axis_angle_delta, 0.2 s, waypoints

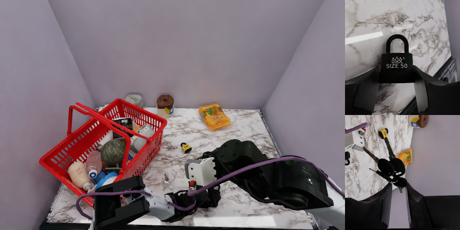R 205 -108 362, 68 38 -62, 62 16 77, 25. L 195 -147 36, 59 -67 -46, -26 -69 67, 57. Camera -79 30 826, 70 1 -72, 2 -100 1

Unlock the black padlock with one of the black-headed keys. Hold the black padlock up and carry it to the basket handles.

right position: 0.6 0.2 1.2; rotation: 0.44 -0.88 -0.19 4.7; gripper: 1.2
left position: -0.5 -1.2 3.2; rotation: -0.97 0.24 -0.10 6.8; gripper: 4.0
